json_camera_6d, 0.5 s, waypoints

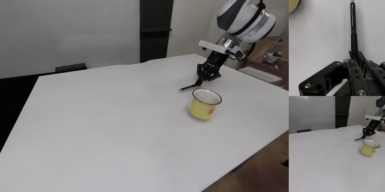R 280 -66 606, -45 81 38, -38 -56 74, 11. Camera 333, 2 -80 -60
{"arm": {"position": [0.280, -0.066, 0.606], "rotation": [-0.807, -0.192, -0.558, -0.378, -0.558, 0.739], "gripper": 0.011}}

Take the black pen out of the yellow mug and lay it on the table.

{"arm": {"position": [0.275, -0.059, 0.614], "rotation": [-0.798, -0.212, -0.565, -0.374, -0.560, 0.739], "gripper": 0.000}}
